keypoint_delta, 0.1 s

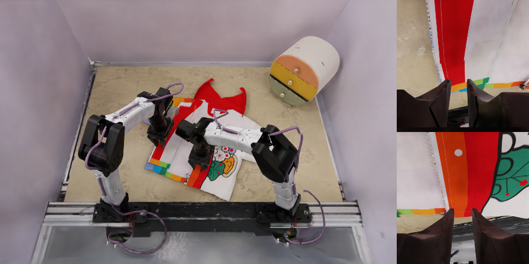R 4 920 319, 1 100 -1, 93 -2 -36, 23. L -154 910 417, 8 100 -3, 93 -9 -35, 23. Camera 971, 0 89 46, 100 0 0

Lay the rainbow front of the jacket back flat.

R502515502506501500498500503 L504517505503501495494501496
